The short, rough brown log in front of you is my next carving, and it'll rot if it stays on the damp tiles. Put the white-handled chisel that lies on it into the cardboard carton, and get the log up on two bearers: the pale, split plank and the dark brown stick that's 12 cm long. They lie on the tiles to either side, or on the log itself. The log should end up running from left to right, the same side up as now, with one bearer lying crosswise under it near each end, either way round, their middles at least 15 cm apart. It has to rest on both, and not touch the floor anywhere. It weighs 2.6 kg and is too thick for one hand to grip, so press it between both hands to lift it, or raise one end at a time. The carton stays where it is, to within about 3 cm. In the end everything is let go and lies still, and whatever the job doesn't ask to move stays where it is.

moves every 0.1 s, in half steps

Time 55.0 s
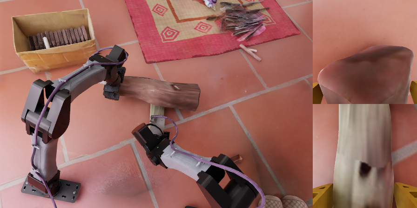C562 R523711325509578562599495491060 L479699373511596527512472595091

R479510513499496508490 L499512488500498504505
R483508510500494504490 L493508493503512512500
R485508510500494502490 L491508493506518515500
R485508512500494502490 L489506493506520515500
R485508512500494502490 L488490485508520515500
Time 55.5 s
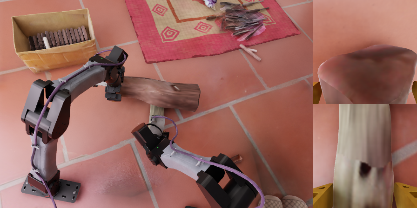C562 R522711325508578562599498490060 L479700372513595527504473596093

R485508512500494502490 L485474480510520515500
R485508512500492500490 L480458470518522514500
R485508512500492500490 L475446465524524513500
R487508512500492500490 L473444463535528508500
R487508510500492500490 L476446471547532502500
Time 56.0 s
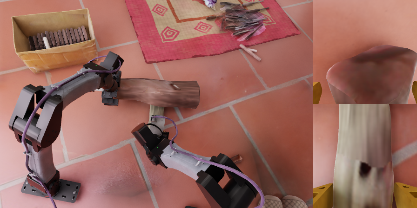C562 R522711325508578562599498490060 L476699366516594531503468595093

R487508510500492500490 L484450486558536497500
R487506510500492500490 L488450500566540494500
R487506510500494500490 L495450511570540493500
R487506510500494500490 L498450512568540495500
R487506510500494500490 L502448516561536500500
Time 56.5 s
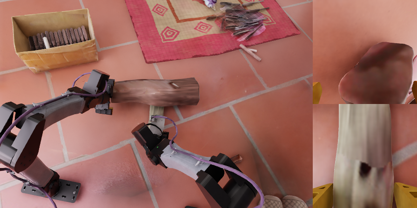C562 R522711325508578562599498490060 L473700360530581550504446584093

R487506510500494500490 L502446516559534503500
R487506510500494500490 L500446514559532503500
R487506510500494500490 L500444512559530503500
R487504510500494500490 L500444514557528505500
R487504510500494500490 L500444516555526507500
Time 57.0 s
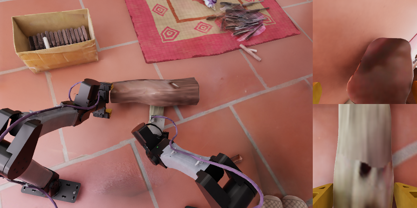C562 R522711325508578561599498490060 L472701358540569560504434575093

R487504510500494500490 L500444516548524510500
R487504510500494500490 L502442518544520515500
R487504510500494500490 L502442518538518517500
R487504510500494500490 L502442520538516517500
R487504510500494500490 L502442520536516518500
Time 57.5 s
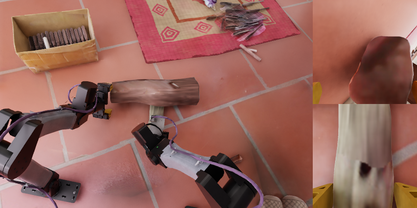C562 R522711325508579561599498490060 L472702358543566561504431572093

R487504510500494500490 L502442520536516518500
R487504510500494500490 L502444520536516518500
R487504510500494500490 L501448522534514516500
R487504510500494500490 L501462522528510515500
R487504510500494500490 L498476518522508513500
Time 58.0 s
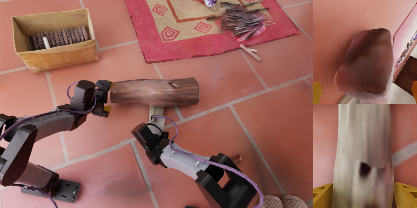C562 R522711325508579561599498490060 L472696359545561566509424564093

R487504510500494500490 L498488512514504512500
R487504510500494500490 L497492510509504509500
R487504510500494500490 L499494506507502505500
R487504510500494500490 L501494506
R487504510500494500490 L500496504
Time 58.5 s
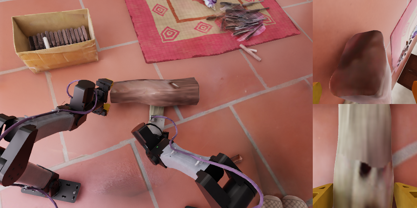C562 R522711325508579561599498490060 L472695360543559568515421559093

R487504510500494500490
R487504510500494502490
R487504510500494502490
R487504510500494502490 L499506494500494496500
R487504510500494502490 L497514488501488494500
R487504510500494502490 L496524482503482492500
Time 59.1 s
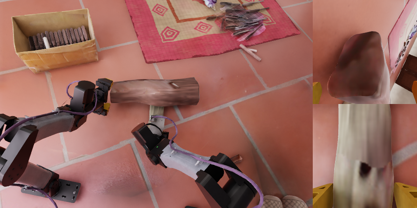C562 R522711325508579561599498490060 L471695360542557570513420558093

R487504510500494500490 L495532476501478490500
R487504510500494502490 L505526495501478492500
R487504510500494502490 L514520514501478494500
R487504510500494500490 L520522528500480498500
R487504510500494502490 L522526533496482500500
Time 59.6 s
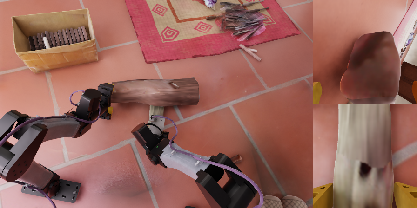C562 R522711325508579561599498490060 L474700359536556574507419558093

R487504510500494502490 L525516539498482500500
R487504510500494502490 L527514539498482500500
R487504510500494502490 L527520535498484502500
R487504510500494502490 L524526531496484502500
R487504510500494502490 L513526521494488503500
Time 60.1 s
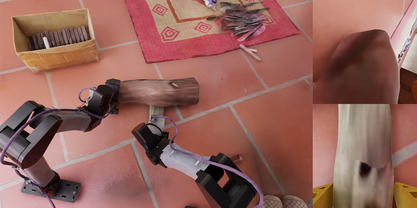C562 R522711325508579561599498490060 L480700366530555578504418557093

R487504510500494502490 L503520512494490501500
R487504510500494502490 L499520504494492501460
R487504510500494502490 L498520502494494501460
R489504507500494502490 L499508508498494498463
R489504507 L499508506498494500463
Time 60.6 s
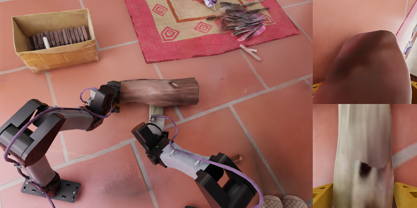C562 R522711325508579561600498490060 L480702366528556578503419558078

R489504507 L501508506498496500463
R489504505 L501508506
R490504503 L500508504
R494504501 L504500500496500502490
R494504501 L504492500497500504490
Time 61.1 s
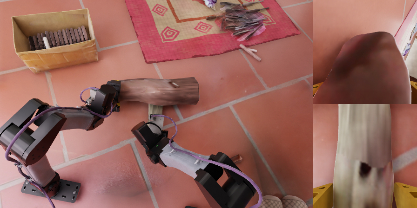C562 R521711326507578562600498493060 L480701367526556579503418558076

R494504501 L506478501495500509490
R496504499 L508464501496502513490
R501504494 L513446504496506517490
R505504493 L517430504499510520490
R505504491 L521410509503516526490
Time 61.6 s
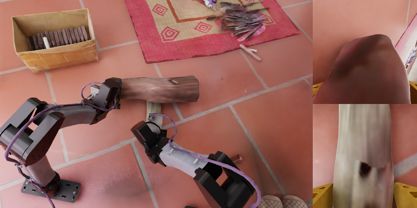C562 R520711327505578563600498494060 L479700369519563575504423564076

R505504491 L526390515508522529490
R505504493 L531372524512528533490
R507504493 L538360529516534534490
R507504493 L543356535519540536490
R505504493 L547358538520544534490
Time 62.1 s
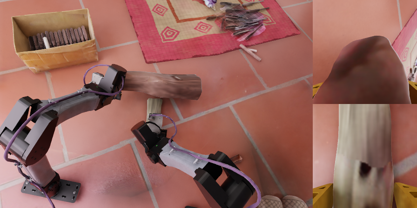C562 R520711327505578563600499493060 L481688376512568572518427566075

R505504493 L549370540518544530490
R505504493 L549384540516544528490
R505504493 L547400534515542524490
R505504493 L544410531515540520490
R505504493 L541424519514536516490
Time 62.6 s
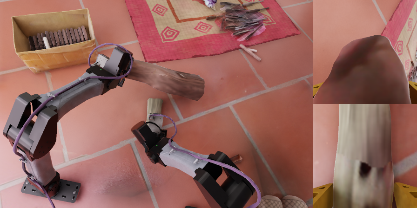C562 R520711327505578563600500492060 L485676384511568573534429561075

R505504493 L538432513512534513490
R505504493 L533442504511532511490
R505504495 L530446500511530509490
R505504495 L528450497511528507490
R505504495 L528450497511528507490
R503504496 L530450496511528507490
R503504496 L530450496511528507490
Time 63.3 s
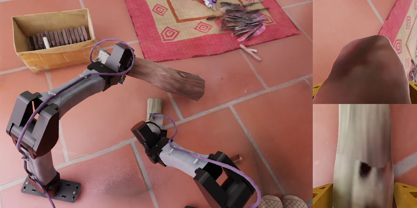C562 R520711327505578563600500492060 L486674386512567573537429560075

R503504496 L526452497511526507490
R503504496 L524458495509524507490
R503504496 L519466494507520505490
R503502496 L515474490505518505490
R503504496 L511482489504514503490
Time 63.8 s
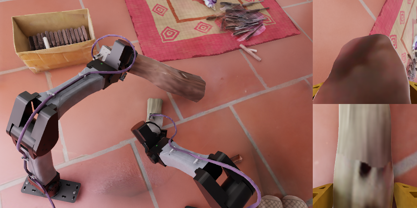C562 R520711327505578563600500492060 L488670387515565574542428555074

R503504496 L509486489502512504490
R504502498 L504490487500510504490
R504502498 L500498488499506504490
R502502498 L497504490
R502502498 L495510493
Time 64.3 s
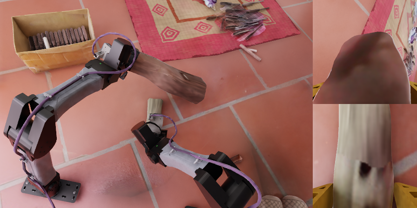C562 R520711327505578563600500492060 L490667386520563575545426550074

R502502498 L491514495497498504490
R502502498 L489518495495496505490
R502502498 L490518497495496505490
L490518497495496505490
L490518497495496505490
L490518497497496504490
L490518497497496504490
L490516497497496504490
L492516497496496502490
R490496513 L492516497496496502490
R478488531500498498490 L492516497
R458484554500492498490 L494514497
R441482578502488502490 L494512499
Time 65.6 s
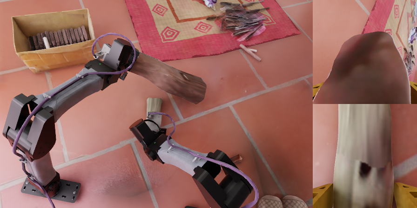C562 R519711329507579560600496494060 L490667386520563575544426551074

R431482591505484505490 L496510500
R425482596505480507490 L496508500
R422482599507478507490 L496508500
R422482599509476509490 L496508500
R423488596511478509490 L496508500
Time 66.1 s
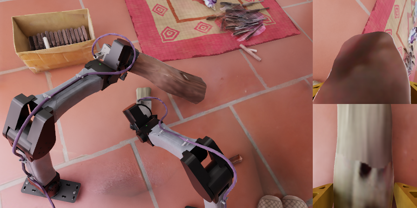C562 R509711342501582558600495504060 L490667386520563575544426551074

R427494594511478509490 L496508500
R438498582511484509490 L496508500
R448506571511490507490 L496508500
R464504553511494507490 L496506500
R473504542511496507490 L498506500
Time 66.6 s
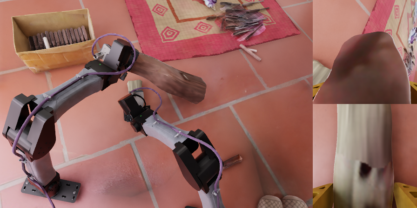C562 R501712351496581558599497511060 L490667386520563575544426551074

R480504533509498505533 L498506500
R480502533509498505533 L498506500
R480500533509498507524 L498506500
R477484539513500510500 L498506500
R479460529513500510500 L498506500
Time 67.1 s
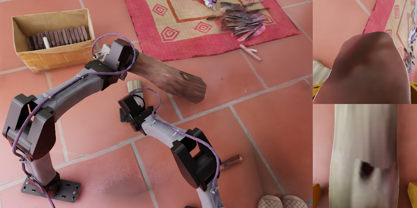C562 R501714351497582557599495513092 L490667386520563575544426551074

R482440518513500508500 L498506500
R486414484513500508500 L498506500
R488388455513500508500 L498504500
R502378435513506508500 L498504500
R508384422515510508500 L498504500
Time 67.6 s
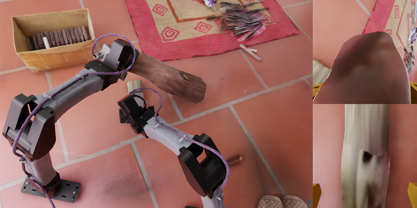C562 R501705345495581558599497514092 L490667386520563575544426551074

R518410421513514506500 L498504500
R550444431512524500496 L498504500
R572464445512534500500 L498504500
R583468455514540500500 L498504500
R586466461518542502500 L498504500
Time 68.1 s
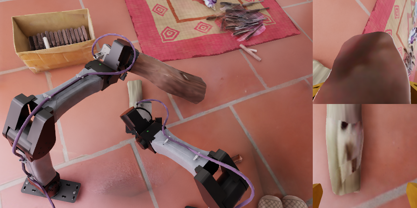C562 R511700332504581559600494502089 L490667386520563575544426551074

R586462465520544501500 L498504500
R586464465520542501500 L498504500
R588466465522542501492 L498504500
R592470464522544501492 L498504500
R592470464522544499500 L498504500
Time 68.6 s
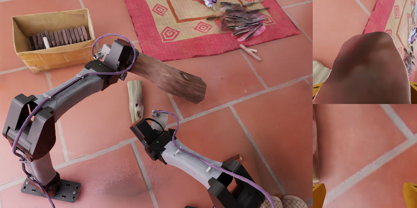C562 R527700324519577561598492481081 L490667386520563575544426551074

R593470466522544499500 L498504500
R596472464522544499500
R598474463520544498500
R602476463520544498492
R602476461520544496492
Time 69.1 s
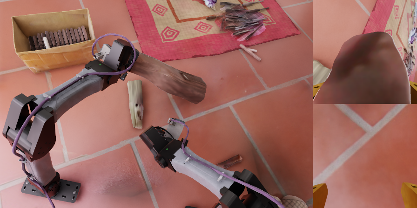C562 R542699317533574559591492459075 L490667386520563575544426551074

R602478459520544496500
R602478459520544496500
R603480457519544494500
R603480457519542494500
R603480455519540492493
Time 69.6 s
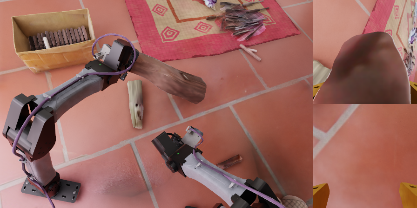C562 R558700309548570552579492439072 L490667386520563575544426551074

R603482453519540492493
R599482453519540492500
R599482453519540490500
R601482453519540490500
R599484453517538488500
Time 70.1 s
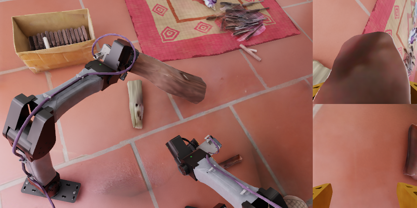C562 R575700302561567543562494421067 L490667386520563575544426551074

R593484454517534488492
R582484459515530488492
R570482463515526488500
R559482470515522488500
R549484474513518488500
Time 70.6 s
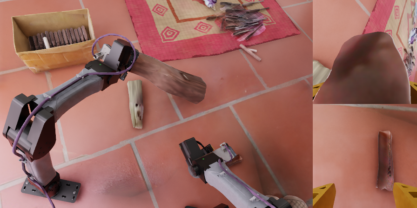C562 R588700295569564534547495412059 L490667386520563575544426551074

R538484479511512491500
R532484484511510491500
R530484484511510491500
R530484484511510491500
R531484486511510491500
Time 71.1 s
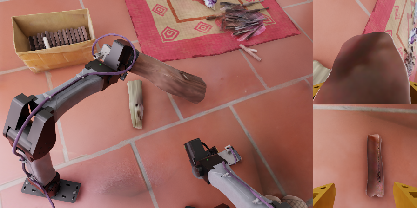C562 R592700293571563530542496409059 L490667386520563575544426551074

R531484486513508490500
R531484486513508490500
R525486489511506491500
R518484496511504491500
R514484498509502491500
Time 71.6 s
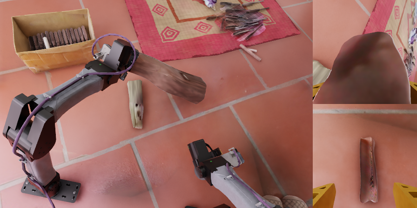C562 R594700291573563528538497408059 L490667386520563575544426551074

R512484499509502491500
R512484499509502491500
R512484499509502491500
R512486497509502493500
R508490497507500495500
R504496500
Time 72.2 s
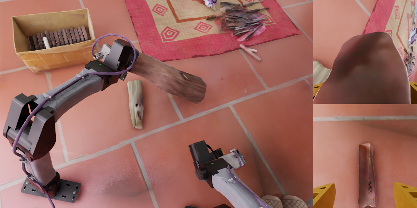C562 R596698291575559530538499407059 L490667386519563575544426551074

hold
hold
hold
hold
hold
R500520496
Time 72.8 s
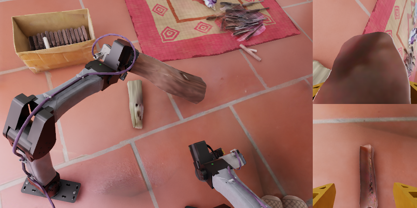C562 R596698291575558531538500407059 L490667386519563575544426551074

R499538494
R499562492
R495576495
R494566503
R491552511508500503500
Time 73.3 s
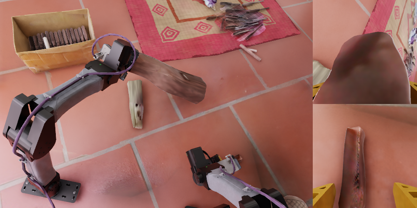C562 R597710287576559527538493408059 L490667386519563575544426551074

R490532519513500504500
R490524517513500504500
R492514513511500505460
R493508509506500503460
R495504507504500501472
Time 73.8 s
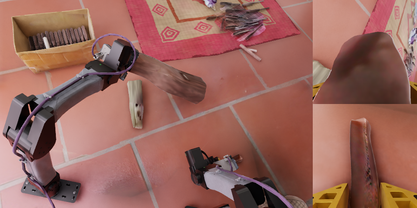C562 R597714289576558530538498407030 L490667386519563575544426551074

R494504503502500502482
R494504501502500502482
R494506501502500502482
R496504500
R496504500
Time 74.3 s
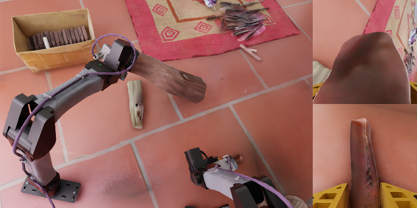C562 R597714289576557530538498408030 L490667386519563575544426551074

R496504500
R496504500
R496484500
R496464500
R496444500
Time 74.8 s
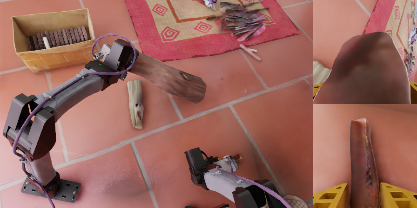C562 R596712289575558531538501407030 L490667386519563575544426551074

R500432500
R502448498494500497490
R503468494489500495490
R505484489487500496490
R503484496492500497490
